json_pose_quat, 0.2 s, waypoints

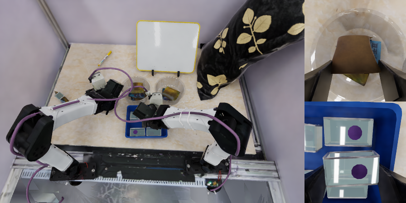R 214 -75 53, 56 -2 -83, -1 -100 2, 75. L 343 186 92, 72 40 -57, 46 -89 -3, 72. Camera -123 -47 864, 49 -2 -87, -5 -100 0
{"right": {"position": [0.214, -0.075, 0.053], "rotation": [0.009, 0.956, -0.002, 0.294], "gripper": 0.075}, "left": {"position": [0.343, 0.186, 0.092], "rotation": [0.124, -0.862, -0.205, -0.446], "gripper": 0.072}}

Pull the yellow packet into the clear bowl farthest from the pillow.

{"right": {"position": [0.213, -0.074, 0.059], "gripper": 0.087}, "left": {"position": [0.342, 0.184, 0.096], "rotation": [0.119, -0.861, -0.208, -0.448], "gripper": 0.087}}
